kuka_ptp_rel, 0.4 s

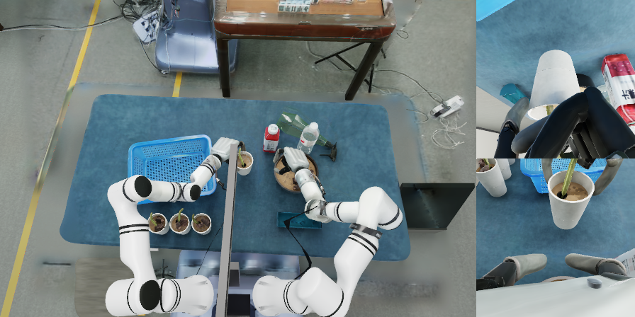R joints 57 -69 10 -105 -23 51 -14, 457 -151 163, -1 68 -73, 100 3 1, 22, tips -5 100 114, -19 115 146, -21 81 87, -36 80 73, -52 81 66. L joints -85 -82 -5 -86 17 41 16, 482 -13 156, -16 -61 -78, 96 -27 2, 70, tips 5 79 136, 17 140 148, 23 71 93, 31 80 72, 46 87 62. Camera 16 -29 1314, 38 2 -93, 1 -100 -2

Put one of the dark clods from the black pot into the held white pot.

R: PTP_REL {A1 -12.10, A2 0.21, A3 -1.56, A4 16.39, A5 -44.09, A6 -10.39, A7 7.25}
R: GRIP(37.9)
R: SET_thumb({thumb_x -0.6, thumb_y -1.6, thumb_z 3.6})
R: SET_index({index_x -0.3, index_y 4.8, index_z 1.6})
L: GRIP(45.1)
